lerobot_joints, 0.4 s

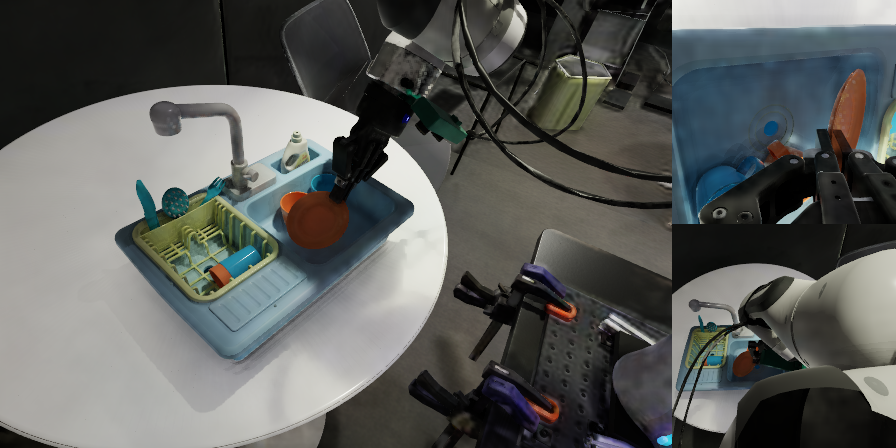R joints -53 15 43 -136 38 142 -29, 515 -3 139, 13 52 -85, 20 82 53, 3. Camera 319 436 547, 29 -65 -70, -86 -49 10
{"j1.pos": -53.4, "j2.pos": 15.0, "j3.pos": 43.0, "j4.pos": -135.5, "j5.pos": 38.1, "j6.pos": 142.5, "j7.pos": -28.7, "grip.pos": 3}

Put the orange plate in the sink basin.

{"j1.pos": -50.8, "j2.pos": 24.0, "j3.pos": 40.4, "j4.pos": -134.5, "j5.pos": 34.8, "j6.pos": 149.0, "j7.pos": -30.2, "grip.pos": 0}
